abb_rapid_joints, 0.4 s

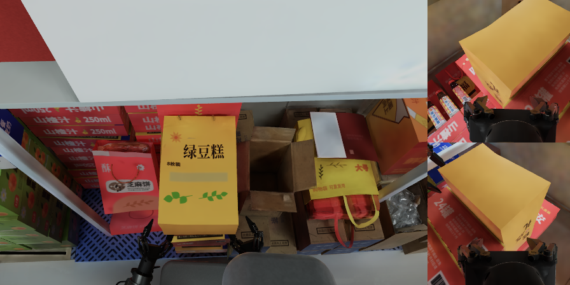R joints -47 46 -65 90 -26 3 78, 334 -33 -152, 79 52 33, 12 -66 74, 89. L joints 91 -43 5 -93 40 -21 -68, 315 216 -153, 89 -31 33, 2 -71 -71, 89. Camera 33 57 1077, 43 0 -90, 4 -100 2
T_ROB_R: MoveAbsJ [-47.3,46.0,-64.5,90.1,-25.8,2.9,77.5], vmax, fine, tool0;
T_ROB_R: g_MoveTo 89.4;
T_ROB_L: MoveAbsJ [90.9,-43.4,4.9,-93.4,39.8,-21.3,-68.0], vmax, fine, tool0;
T_ROB_L: g_MoveTo 88.6;

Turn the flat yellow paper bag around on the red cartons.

T_ROB_R: MoveAbsJ [-48.5,46.4,-62.2,92.1,-26.7,1.5,75.3], vmax, fine, tool0;
T_ROB_R: g_MoveTo 60.8;
T_ROB_L: MoveAbsJ [91.2,-43.5,5.0,-96.1,39.4,-19.2,-66.6], vmax, fine, tool0;
T_ROB_L: g_MoveTo 60.8;
